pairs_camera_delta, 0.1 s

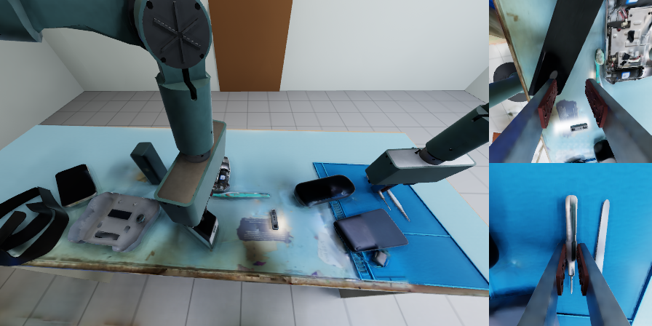R 357 66 438, 1 54 84, 100 -4 2, 10. L -80 74 340, -10 62 78, 19 -75 63, 29. Base. Camera 403, -2 -65 -76

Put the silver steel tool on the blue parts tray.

R: position x=+0 y=+2 z=+1 rotation rx=+0.0 ry=+0.0 rz=-0.1 grip=-10 | L: position x=+25 y=+0 z=+1 rotation rx=+0.3 ry=+8.2 rz=+10.3 grip=-2
